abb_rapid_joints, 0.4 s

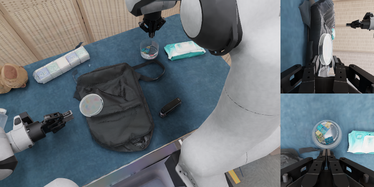R joints -3 16 -2 -117 1 132 -43, 590 -302 169, 0 0 -100, -13 -99 0, 1. L joints 23 27 4 -146 -75 98 39, 367 184 81, 22 -96 -19, 4 -19 98, 30. Camera -12 -5 805, 44 -17 -88, -38 -93 -1
T_ROB_R: MoveAbsJ [-2.7,16.0,-2.2,-116.7,0.7,132.4,-43.2], vmax, fine, tool0;
T_ROB_R: g_MoveTo 1.4;
T_ROB_L: MoveAbsJ [23.2,27.2,4.3,-146.2,-75.2,97.6,39.1], vmax, fine, tool0;
T_ROB_L: g_MoveTo 30.2;

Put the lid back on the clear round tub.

T_ROB_R: MoveAbsJ [-2.7,16.1,-2.2,-116.7,0.7,132.4,-43.2], vmax, fine, tool0;
T_ROB_R: g_MoveTo 0.0;
T_ROB_L: MoveAbsJ [19.3,27.9,1.1,-147.0,-81.2,103.0,39.8], vmax, fine, tool0;
T_ROB_L: g_MoveTo 30.3;
